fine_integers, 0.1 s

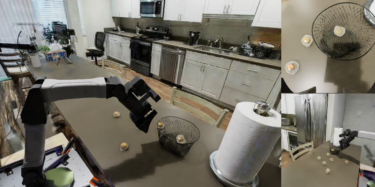R 428 -172 127, 58 -21 -79, -31 -95 2, 54. Camera 74 -534 578, 59 65 -48, 75 -66 3
42811,-17213,12726,28275,-4359,9586,5409

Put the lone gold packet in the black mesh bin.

39327,-15159,12490,27946,-5368,9674,5375
